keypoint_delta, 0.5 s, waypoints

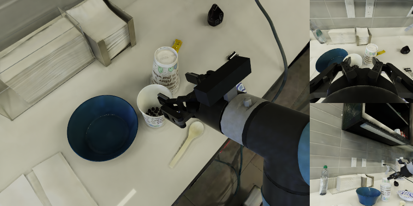R 41 387 231, -54 54 65, 77 0 64, 73. Camera 548, -1 89 45, 100 2 0

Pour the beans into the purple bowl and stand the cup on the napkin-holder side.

R507519454496482512490481507
